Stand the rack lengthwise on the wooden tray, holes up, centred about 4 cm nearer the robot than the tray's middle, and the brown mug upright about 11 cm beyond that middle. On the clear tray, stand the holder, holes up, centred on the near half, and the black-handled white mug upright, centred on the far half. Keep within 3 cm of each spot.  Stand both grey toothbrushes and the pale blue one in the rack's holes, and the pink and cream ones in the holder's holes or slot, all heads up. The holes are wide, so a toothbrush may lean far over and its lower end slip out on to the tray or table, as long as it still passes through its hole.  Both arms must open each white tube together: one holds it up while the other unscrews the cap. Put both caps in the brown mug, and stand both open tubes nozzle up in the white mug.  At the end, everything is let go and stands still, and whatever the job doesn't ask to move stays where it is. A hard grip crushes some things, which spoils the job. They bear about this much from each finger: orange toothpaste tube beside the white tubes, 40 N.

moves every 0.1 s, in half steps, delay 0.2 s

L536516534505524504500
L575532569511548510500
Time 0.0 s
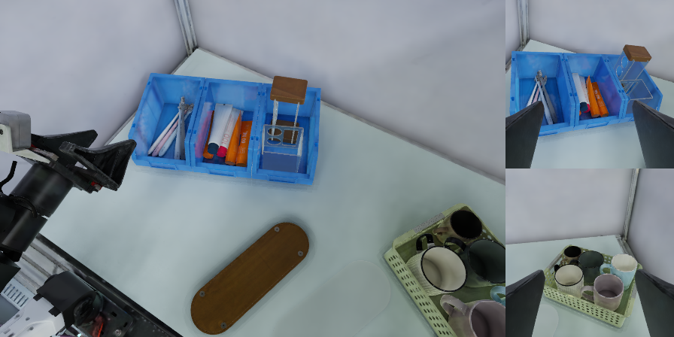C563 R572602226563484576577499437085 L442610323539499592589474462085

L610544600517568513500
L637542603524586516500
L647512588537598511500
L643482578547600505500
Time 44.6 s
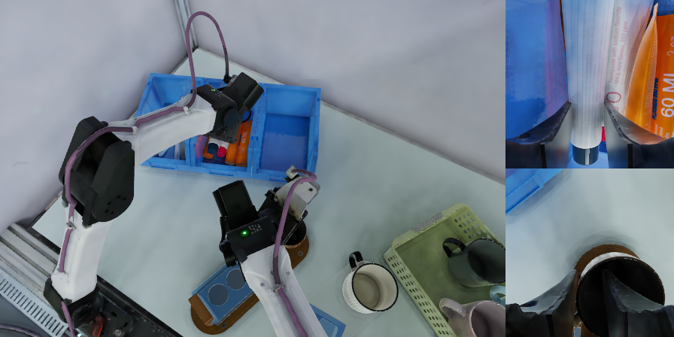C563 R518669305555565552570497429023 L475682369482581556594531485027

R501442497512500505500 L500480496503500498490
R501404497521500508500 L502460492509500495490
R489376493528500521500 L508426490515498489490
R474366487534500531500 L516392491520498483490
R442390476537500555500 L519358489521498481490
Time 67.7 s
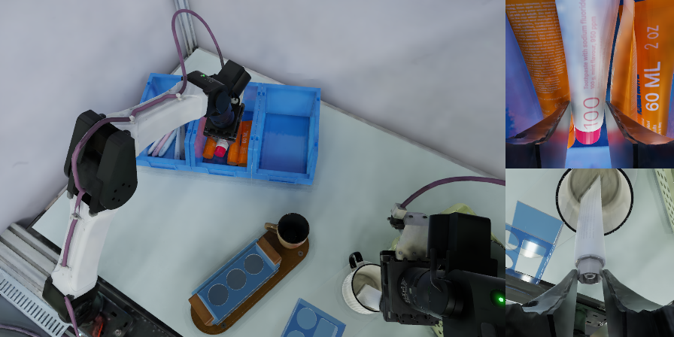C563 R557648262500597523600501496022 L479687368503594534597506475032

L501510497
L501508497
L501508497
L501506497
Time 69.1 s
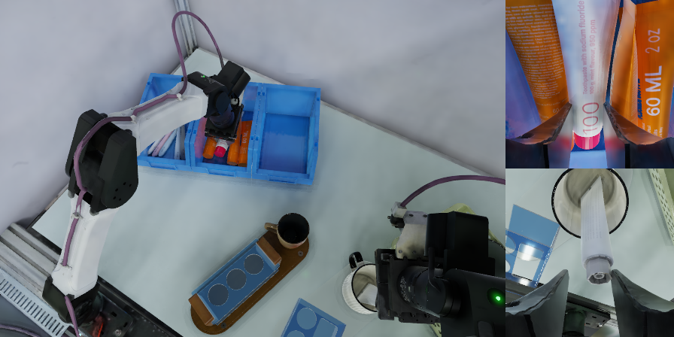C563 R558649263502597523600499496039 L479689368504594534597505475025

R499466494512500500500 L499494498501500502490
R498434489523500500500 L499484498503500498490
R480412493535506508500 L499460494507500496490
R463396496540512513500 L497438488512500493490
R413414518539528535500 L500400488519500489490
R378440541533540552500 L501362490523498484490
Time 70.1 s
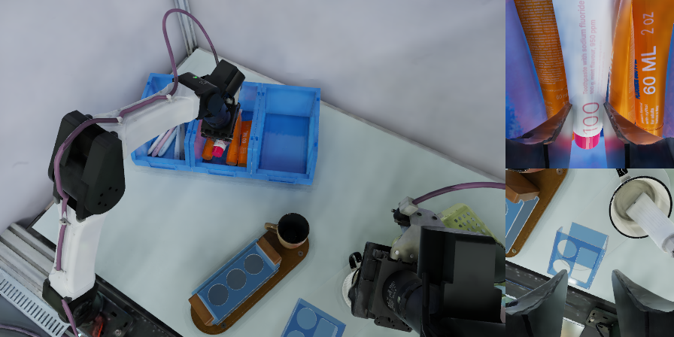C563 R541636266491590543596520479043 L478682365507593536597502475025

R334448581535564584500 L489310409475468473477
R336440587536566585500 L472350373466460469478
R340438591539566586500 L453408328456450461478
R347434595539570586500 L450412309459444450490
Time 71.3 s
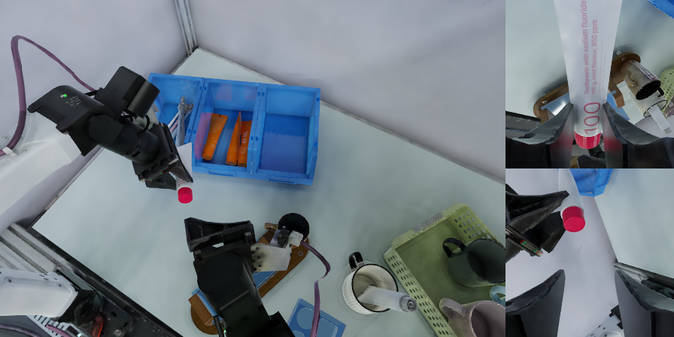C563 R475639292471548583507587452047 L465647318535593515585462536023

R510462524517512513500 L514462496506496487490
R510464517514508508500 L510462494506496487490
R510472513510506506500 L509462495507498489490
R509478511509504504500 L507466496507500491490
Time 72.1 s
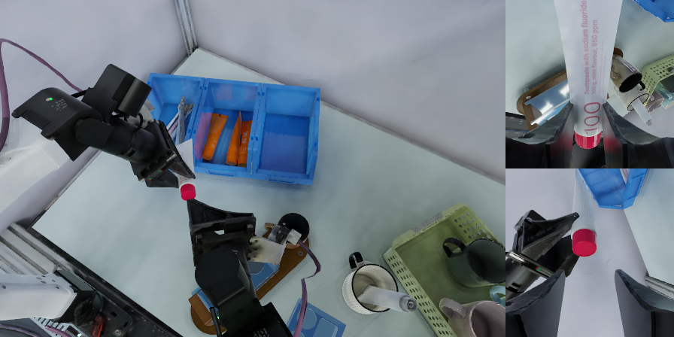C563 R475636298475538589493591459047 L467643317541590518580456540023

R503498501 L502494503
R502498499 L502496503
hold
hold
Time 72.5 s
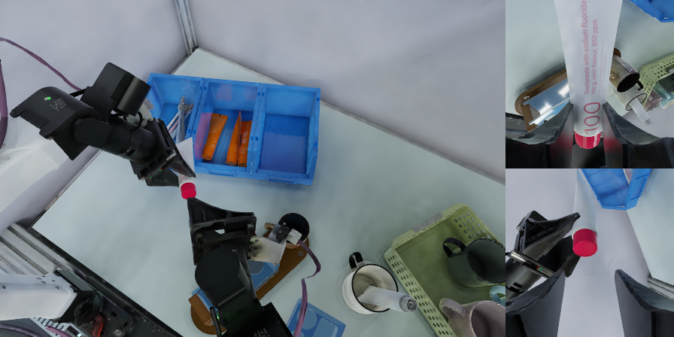C563 R476636299476537590493592460047 L468642318541589518580455540023

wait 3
R496498509499502498500
R491496519497504499500
R486498531
R480504542
R481520543
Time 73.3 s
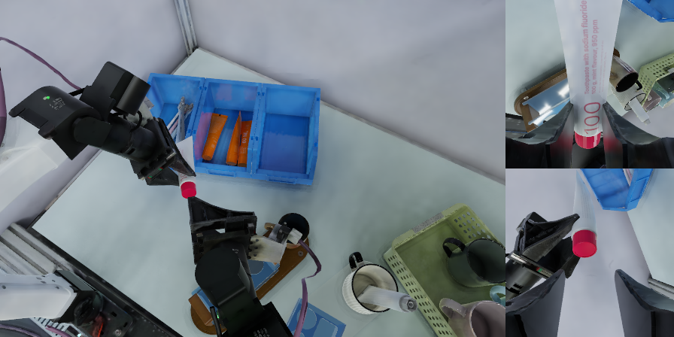C563 R476634299476536590492592461047 L468641318541589519580455539023

R487532540494502497500
R491528536495502499500
R490518534
R489512525
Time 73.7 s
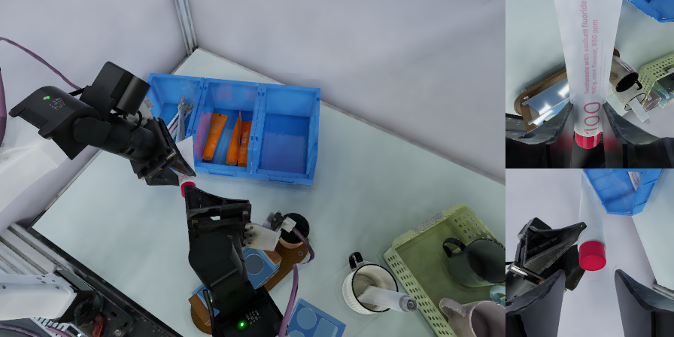C563 R474636305477537590492592461047 L468641318541589519580455539023

R490508518
R490508511
R489506509
R491506508
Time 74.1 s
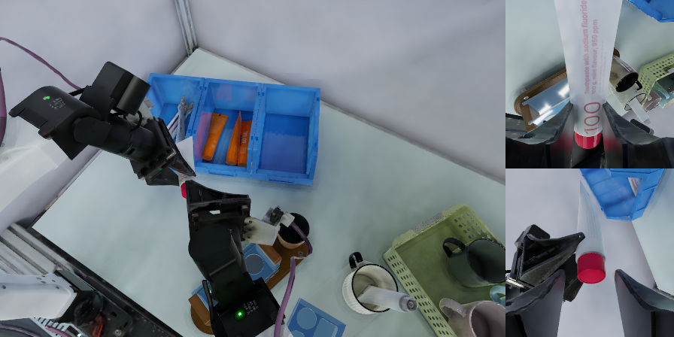C563 R474637307478537590492592461047 L468641318541589519580455539023

R492506510
R492508507
R493508504
R496508500
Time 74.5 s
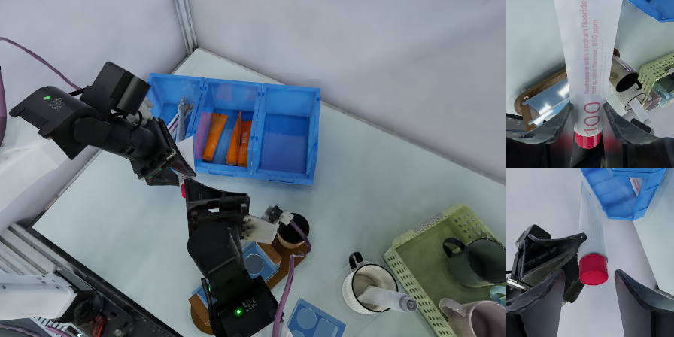C563 R473637308478537590492592461047 L468642318541589519580455539023

R497504499
hold
hold
hold
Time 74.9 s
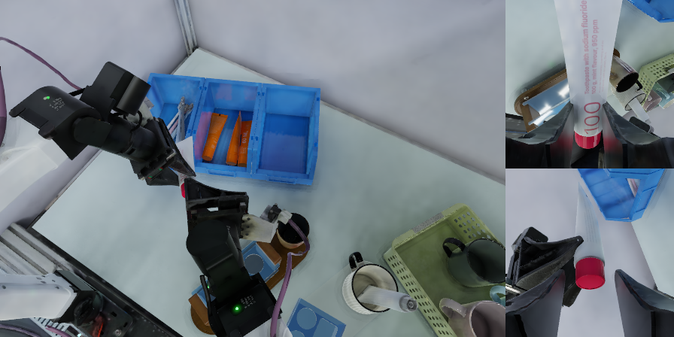C563 R473638309478538590492591460047 L468642318541589519580455539023

R497498499500500500460
R499498498500500500460
R499498498500500500466
R499498498500500500473
R497498499500500500473
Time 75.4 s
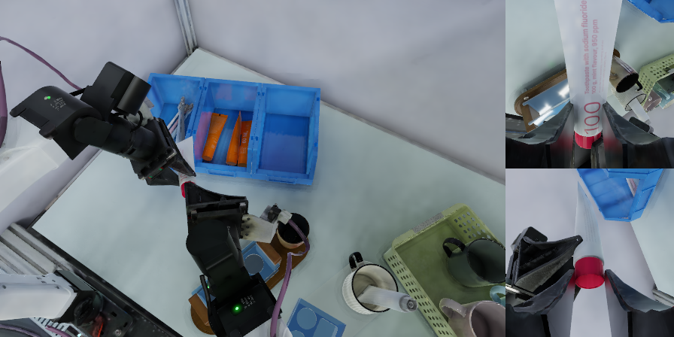C563 R473638308478538590492591459027 L468642318541589519580455539023

R499498498500500500473
R497496499509486464490
R498494501519472429490
R498492501526458394490
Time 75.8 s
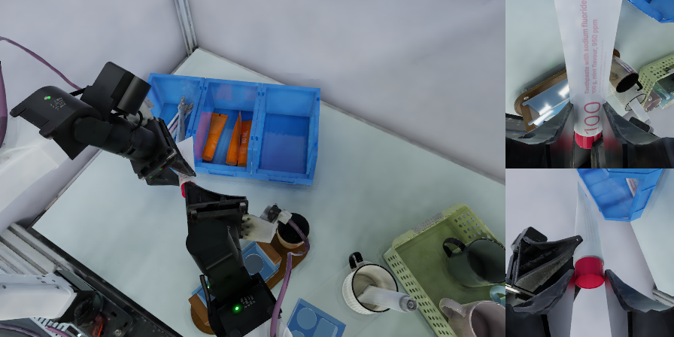C563 R473638308478538590493591459027 L468642318541589519580455539023

R498492501532450377490
R496492500534446369490
R497494499537446365490
R499496498536446363490
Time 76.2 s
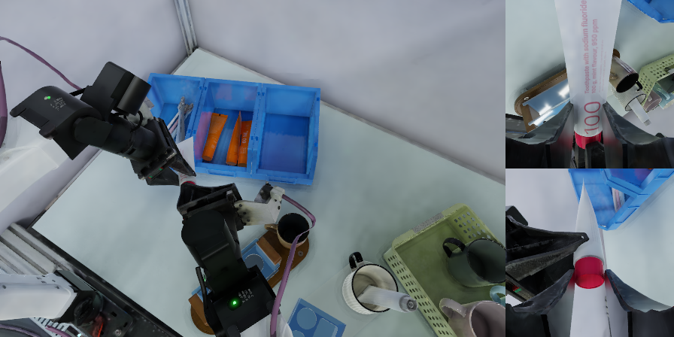C563 R473636309479539590537588470027 L468642318541589519580455539023

R499498498537446362490 L498502497
R498498497536448360490 L498502497
R498500497536448360490 L498502497
R499502498535448359490 L498502497
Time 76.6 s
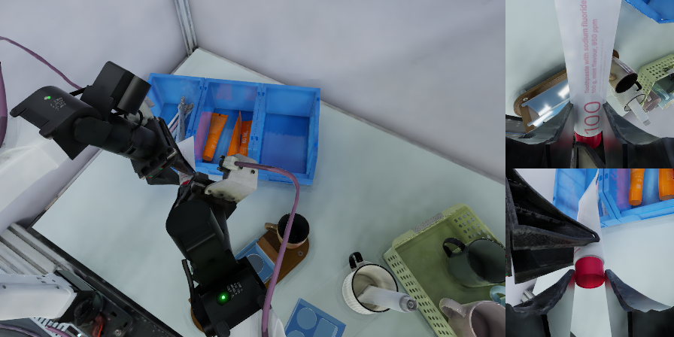C563 R471635309479538590585552498027 L468642318541589519580454539023

R499504498535448359490 L500500496
R500504500535448361490 L501500495
R501506502535448361490 L501500495
R505504497531454375490 L503498494
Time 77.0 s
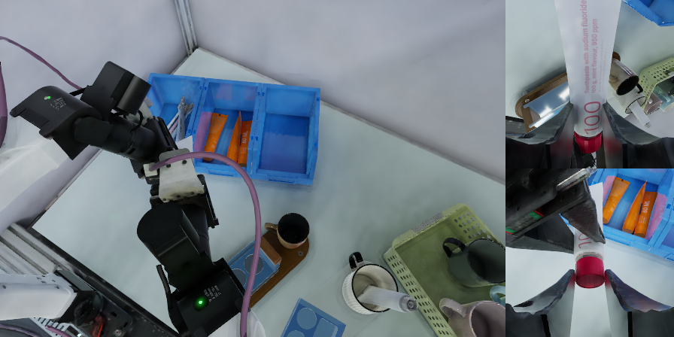C563 R469634308479537591596491526027 L467642319540589520580455539023

R508502493529460388490 L502498496
R515494477521474418490 L502498496
R519488461518484443490
R541488451502500471490
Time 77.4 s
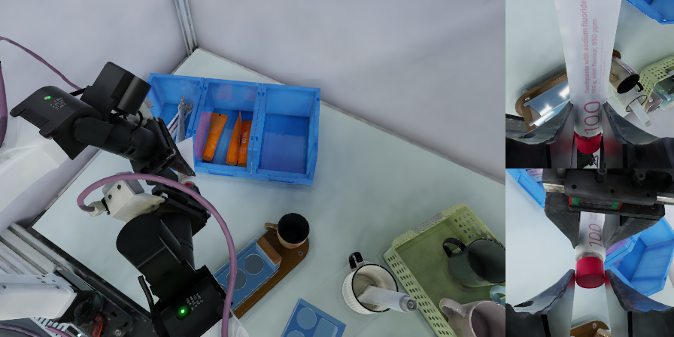C563 R468635307477537590568439542027 L467642318541589519580455540023

R563488442485512490490 L502498503
R602508461461532509490 L503498505
R627526476443548526490 L501500506
R649538494429562537490 L501500506
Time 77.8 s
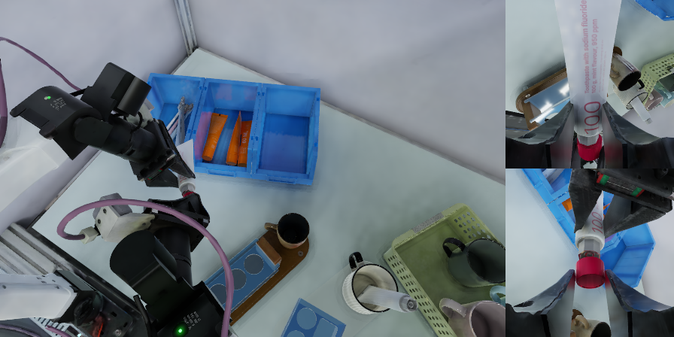C563 R470634301479540589556430545027 L467642317541590517580456540023

R655546495422568546490 L501500506
R641572487413566546490 L499500503
R629600471406560546490
R617610462405556544490
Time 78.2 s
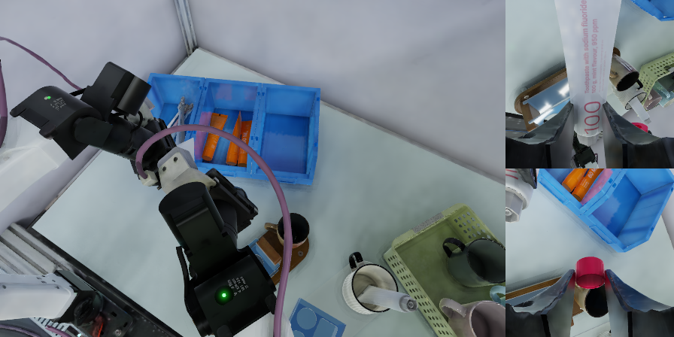C563 R493632306494559580579454540027 L468642318542589518580455539023

R609602452410552544490
R581592448428540535490
R554586443443528526490
R520580444462514518490
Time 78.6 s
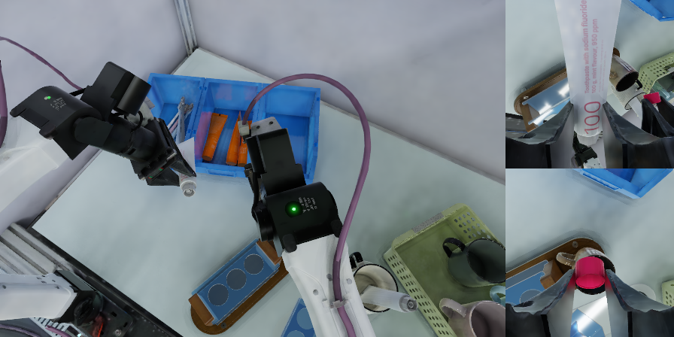C563 R514644309500584554596485524027 L468642318542589518580454539023

R497576460477504511490
R488556472486500508490
R490520492499500505490
R490492503506500506490
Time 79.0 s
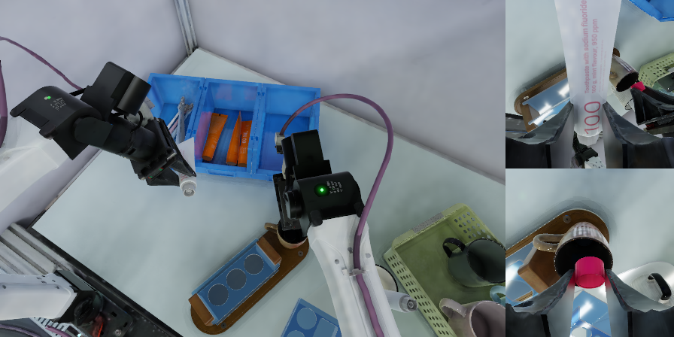C563 R521658302498594534599496516027 L468642318542589518580455539023

R492488502505500504490
R494488497
R495488496
R495488496
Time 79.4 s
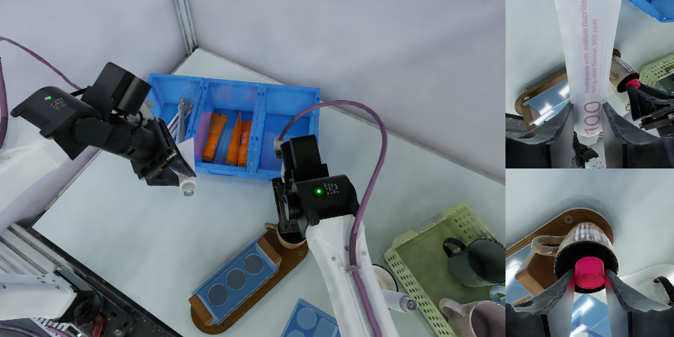C563 R520660302497594534599498516027 L468642318541589519580455539023

R496490498
R498490497
R498490497
R499494498
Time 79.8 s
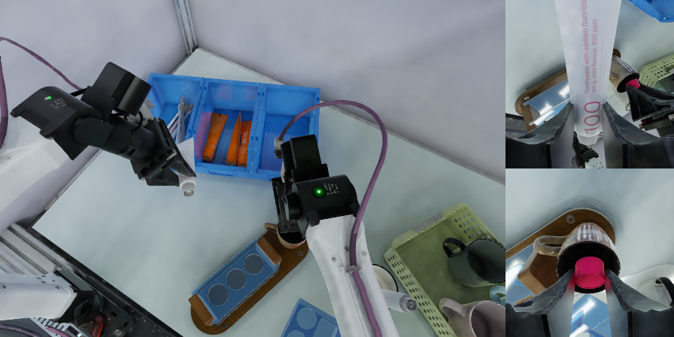C563 R520659302496594534599499516027 L468642318541589519580455539023

hold
hold
R499504498
hold
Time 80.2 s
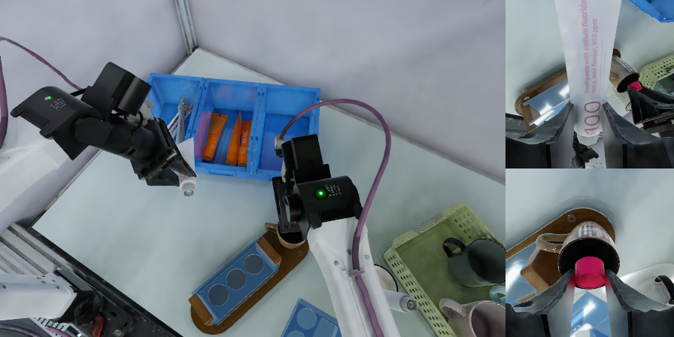C563 R520658302495593535599499516027 L468642318541589519580455539023

R499504498
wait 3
R502516499
R502528499
R502538499
R499534503
R498526508507500500490
R497520511510500501490
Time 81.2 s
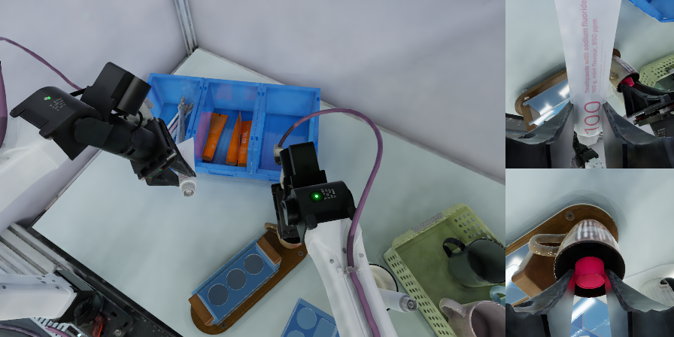C563 R520664300496595532599499516027 L468642318541589519580455539023

R496514514510500501490
R498512513508500502490
R501508509
R501504506
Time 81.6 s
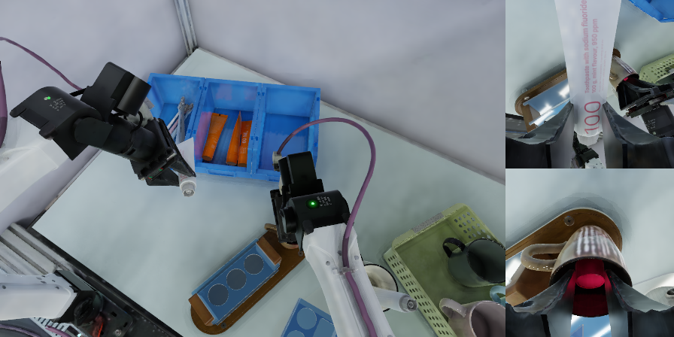C563 R520669300496594534599499517027 L468642318541589519580455539023

R502500503502502499514
R503498501500502500506
R503498501500502500506
R502506496
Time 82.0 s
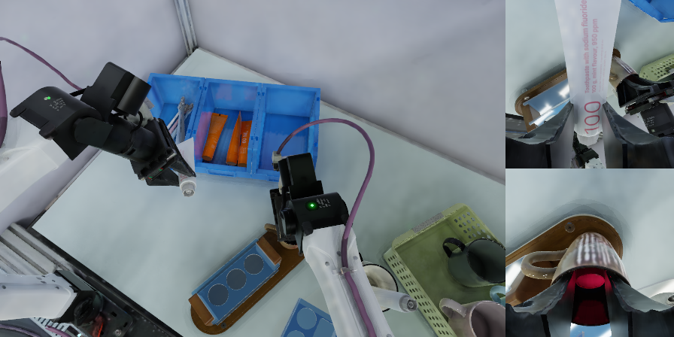C563 R519669301495593536599499516030 L468642318541589519580455539023

R502508496
R502508496
R502484496
R502460496
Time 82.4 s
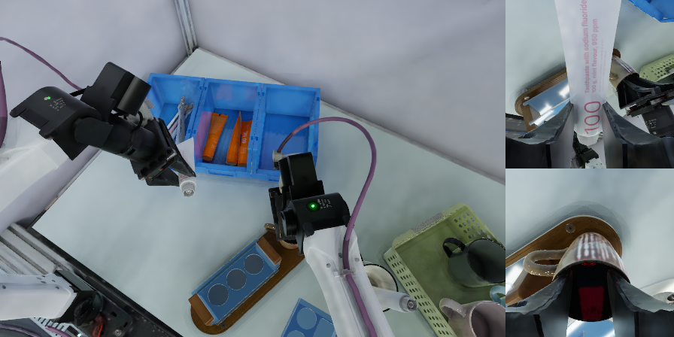C563 R519669301495593537599499516033 L468642318541589519580455539023

R502426492520500502500
R502400492543500507500
R469390483559498509500
R432366503578498514500
R380364524584494516500
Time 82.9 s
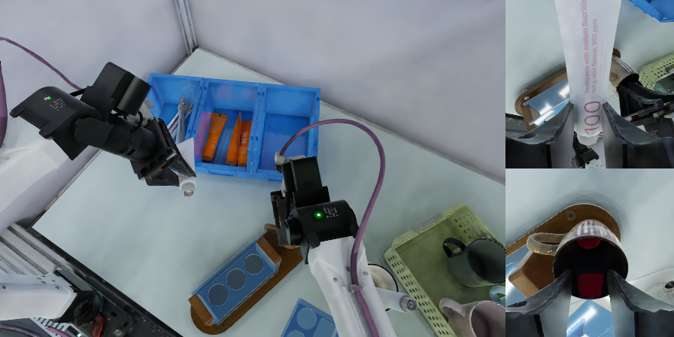C563 R520663297494591540599499516033 L468642318541589519580455539023

R352382529578496514500
R344396531571500514515
R349402528566504514515
R367402530565508515511
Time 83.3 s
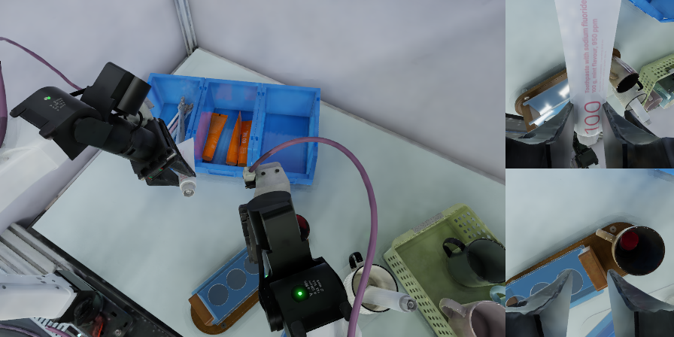C563 R501646293484572567597500523035 L468642318541589519580455539023

R378396532566510517500
R417420556556512516500
R448452573542514512500
R477488588528514509500
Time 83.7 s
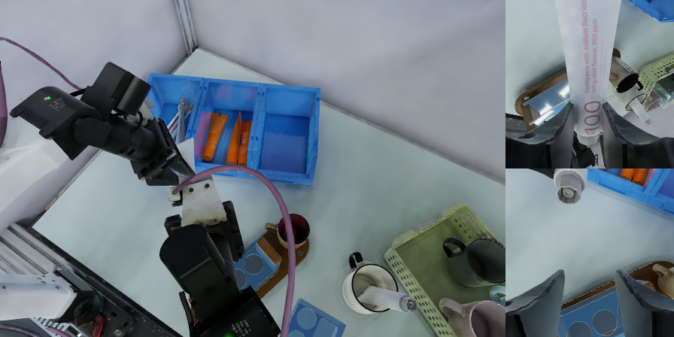C563 R477636293476552582596499528047 L468642318541589519580455539023

R490508594521514504500
R494500585518510503500
R495484579518508503500
R496470560518506503500
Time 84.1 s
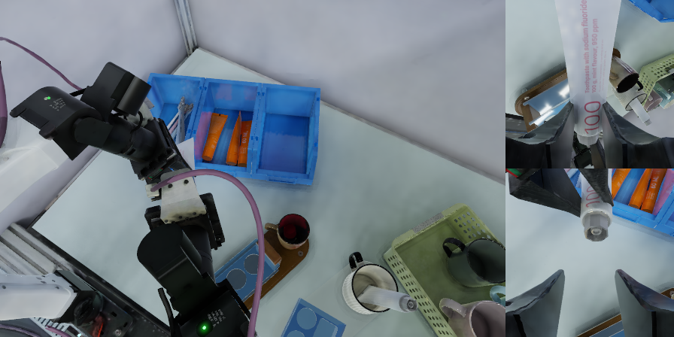C563 R470638300477544587597499526047 L468642318541589519580455539023

R499468545515504503500
R502472531514504501500
R505476527512504500500
R505478527512504500500
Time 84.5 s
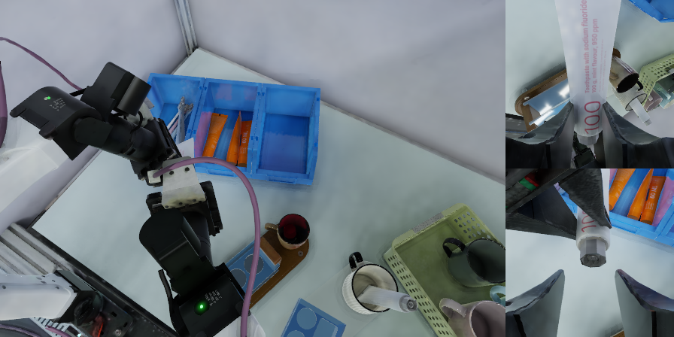C563 R470639305478542588597500524047 L468642318541589519580455539023

R505478527512504500500
R504482523512504500500
R505488516507504500500
R502496508
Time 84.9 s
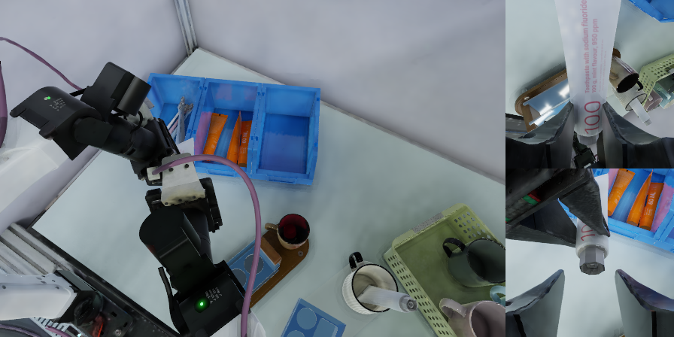C563 R470637307478539589597500524047 L468642318541589519580455539023

hold
hold
hold
hold
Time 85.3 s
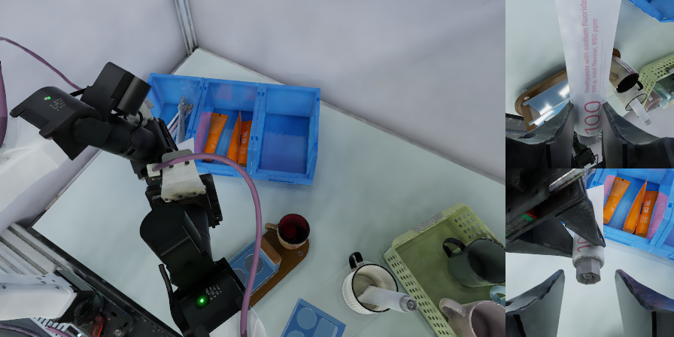C563 R470636309479536591597500523047 L468642318541589519580455539023

hold
R501500497499500498460
R501502497499500498460
R501502497499500498464
R502502499499500498479
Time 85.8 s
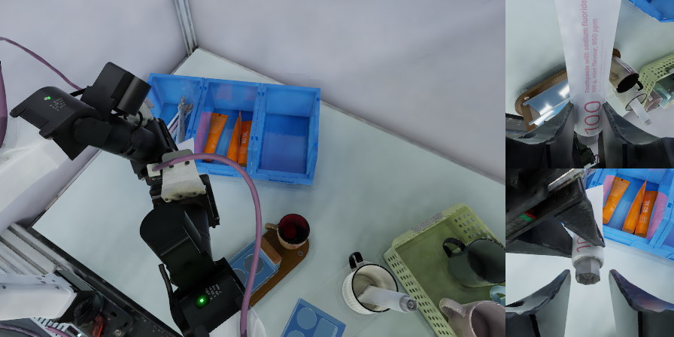C563 R470635309479536591597500523022 L468642318541589519580455540023

R502502499499500498479
R502502499499500498479
L498502501500502500523
L498502501500502500523
L498502501500502500521
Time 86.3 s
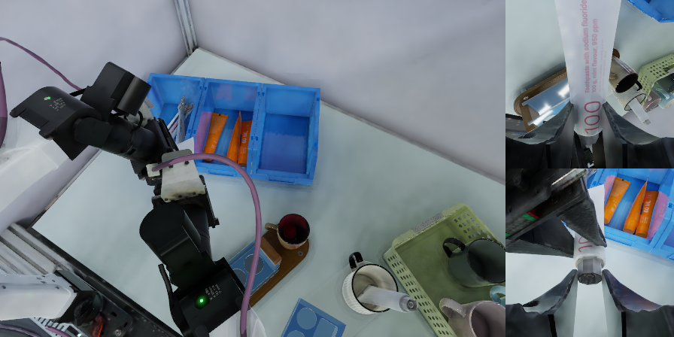C563 R470635309479536591597500523022 L468642318541589519580455540024

R500496500
R498490501
R497488502
R497488502
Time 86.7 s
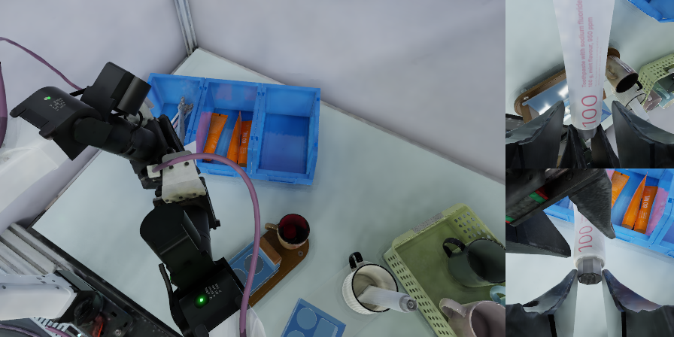C563 R470637309480539590597498523022 L468642318541589519580455539045

R497488502 L488476495
R498488501 L477452488
R531486477 L465432492
R563484454499500503490 L459416501504500500500
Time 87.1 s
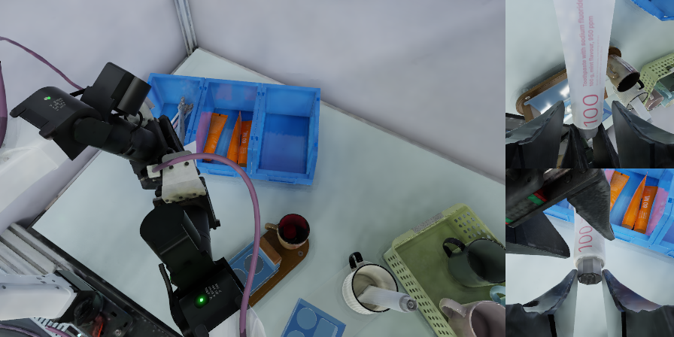C563 R470637309480539590597498523022 L467641317541589518581455538045

R594480431 L449440548510504506500
R607460421498498504490 L445472588513510513500
R607448418495496503490 L442504634514514520473
R606454417487494501490 L443526656515518526473
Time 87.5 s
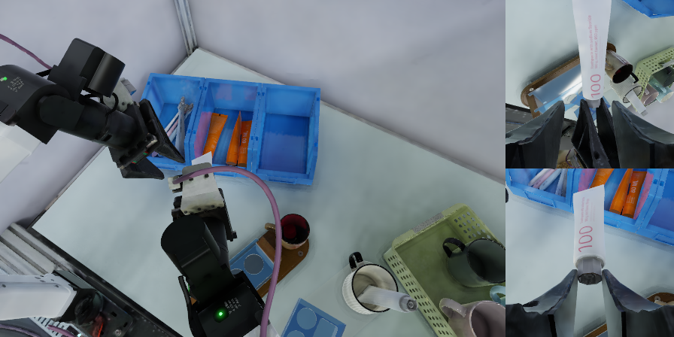C563 R480639303483541590598497520022 L461630320541588522580453537045

R613472413472492496490 L443532663520520526481
R623488409458492492490 L440526663527520526500
R627496404447490489490 L450534659532520527500
R625490401443490490490 L459546659535520528500
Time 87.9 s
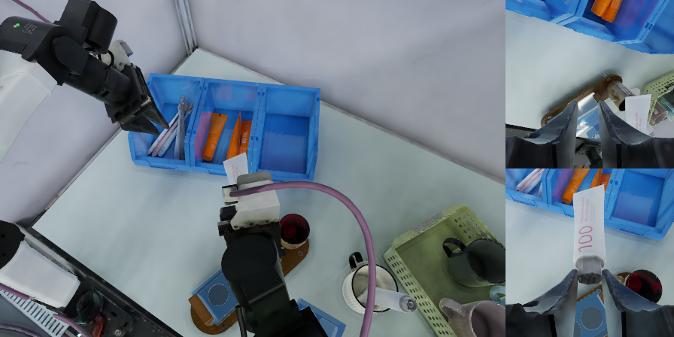C563 R499626294485541590599500517022 L454634344535590525586459529019

R620480397442488492490 L482574655542518529500
R618480389442486492490 L498590659550516526500
R612490383440486493490 L506602649554514524500
R607504382437484495490 L511610642553510522500
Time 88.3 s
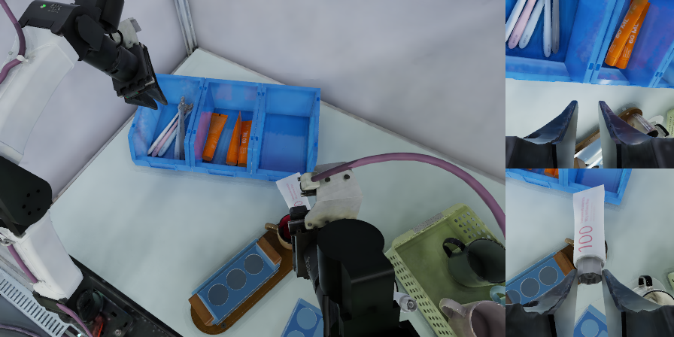C563 R523619287491558581599498513022 L449643365528590533593466515019

R594530387435484496490 L513616620546508519500
R583554393432484498490 L517614599539506514500
R571570396431484501490 L514600575531504510500
R562568401437484502490 L510586564524502509500
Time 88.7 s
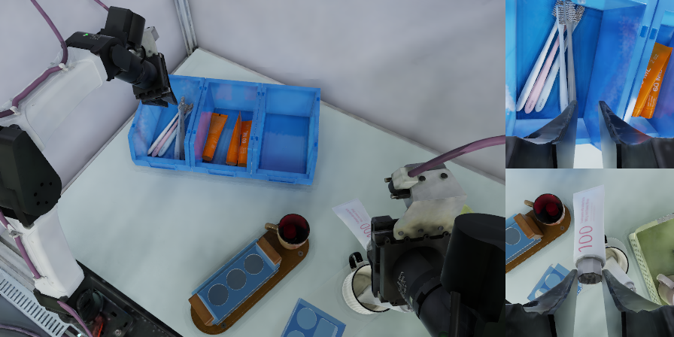C563 R545612276497573569599494511022 L449661379522586546596473504019

R538568419447486505490 L508572549516500507500
R514570434457486506490 L508566537509500507500
R491554452468488509490 L506546526506500506500
R481544464477490511490 L507530519505500504500
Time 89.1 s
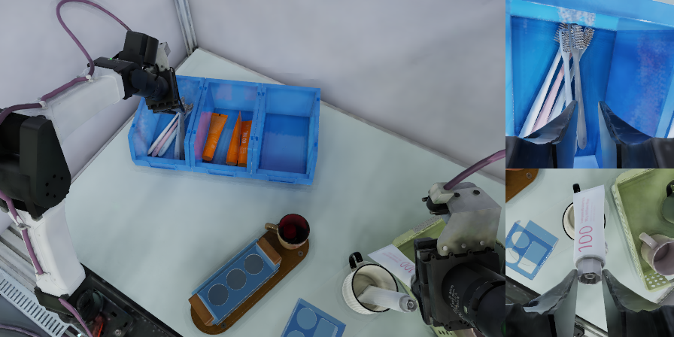C563 R560619266500587550599493512022 L450675384521584550597476500019

R478532471481492511490 L505516516505498504500
R476528475482492513490 L506512515505498504500
R476528475482494513490 L505512513505498504500
R476528475482494513490 L505512513
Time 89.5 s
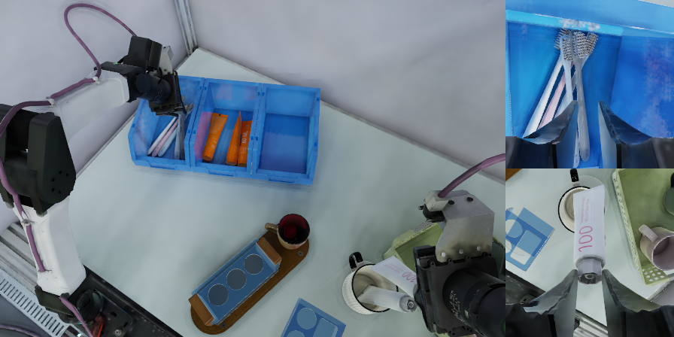C563 R560622264500589546599493515022 L450678385520584550597477500019

R478526478484496512490 L504510511
R483520482489496509490 L502508508
R489510490494498506490 L499502505
R495502496 L498498504
